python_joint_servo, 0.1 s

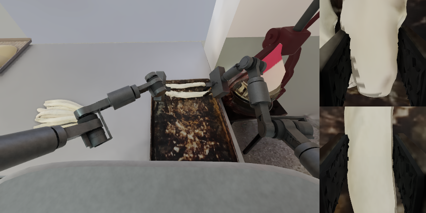R joints 151 -81 -94 -42 28 91 -95, 682 -284 120, 23 32 -92, 97 2 25, 27. L joints -132 -110 150 -49 -8 62 36, 691 -16 114, 48 -21 -85, -86 8 -51, 25. Torso joints 428. Base. Camera 63 -2 808, 59 2 -81, 2 -100 -1
right.servo_j([2.638, -1.415, -1.636, -0.741, 0.483, 1.584, -1.662])
right.gripper.move(0.027)
left.servo_j([-2.311, -1.921, 2.622, -0.852, -0.143, 1.080, 0.622])
left.gripper.move(0.025)
torso.move(0.428)
base.move(0.000, 0.000, 0.000)

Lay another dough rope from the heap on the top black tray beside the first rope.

right.servo_j([2.630, -1.410, -1.632, -0.718, 0.492, 1.553, -1.688])
right.gripper.move(0.025)
left.servo_j([-2.298, -1.928, 2.629, -0.835, -0.116, 1.064, 0.600])
left.gripper.move(0.023)
base.move(0.000, 0.000, 0.001)
